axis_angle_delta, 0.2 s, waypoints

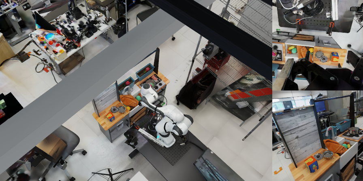R 303 43 754, 3 3 -100, -14 99 2, 89. Camera -612 942 3153, 39 -34 -86, -64 -76 1

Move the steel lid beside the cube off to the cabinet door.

position: 0.8 0.3 -1.1; rotation: 0.00 0.03 -1.00 1.7; gripper: 8.3
